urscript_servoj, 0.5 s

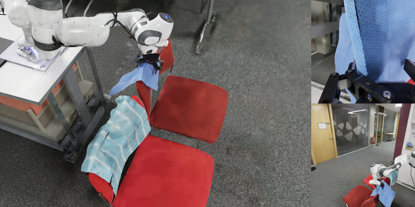R joints 135 -80 -110 -98 -75 95 129, 561 90 731, -26 -11 -96, 95 15 -28, 88. Camera 938 -782 1705, -21 56 -80, 94 35 0
servoj([2.3599, -1.3929, -1.9155, -1.7063, -1.3017, 1.6666, 2.2506])
rq_move(0)

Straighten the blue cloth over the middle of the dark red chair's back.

servoj([2.4311, -1.4089, -1.9274, -1.5848, -1.2215, 1.5687, 2.2124])
